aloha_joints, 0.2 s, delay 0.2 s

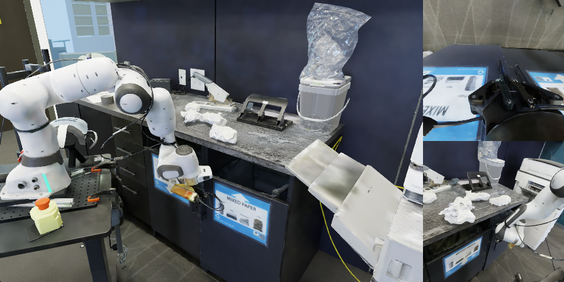R joints -10 73 16 -103 8 190 -53, 595 84 -317, 26 20 -94, -61 79 0, 13. Camera 315 -1036 493, 26 88 -39, 96 -28 0
[-0.175, 1.265, 0.278, -1.801, 0.143, 3.316, -0.921, 0.15]

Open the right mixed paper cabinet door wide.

[-0.419, 1.239, 0.333, -1.967, -0.059, 3.345, -1.100, 0.00]
